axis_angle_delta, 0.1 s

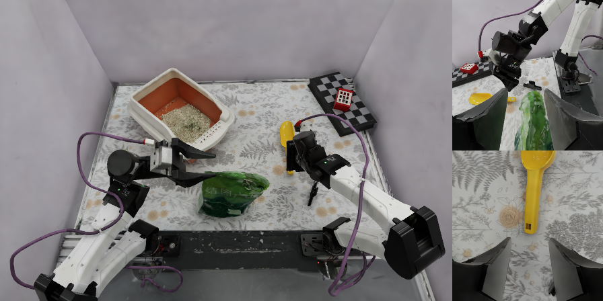R 266 -202 118, 69 4 -72, 6 -100 0, 45. L 123 77 363, 1 -99 15, -98 -4 -20, 45. Camera -188 26 957, 51 2 -86, 0 -100 -2

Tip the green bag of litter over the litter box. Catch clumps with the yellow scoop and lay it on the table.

right position: -0.1 -0.2 0.8; rotation: -0.32 -0.04 -0.95 1.6
left position: 0.0 0.0 0.0; rotation: 0.03 -0.80 0.60 0.1; gripper: 4.5
